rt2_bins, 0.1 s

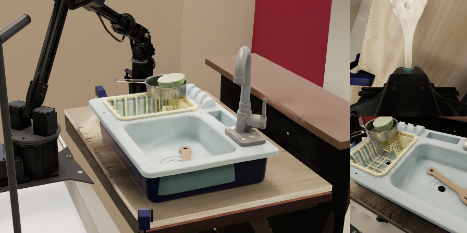R 309 256 48, 0 13 -99, 32 -94 -13, 13. Camera -190 -1068 560, 38 85 -37, 91 -41 1

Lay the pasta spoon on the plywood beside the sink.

0 128 128 123 128 129 128 255
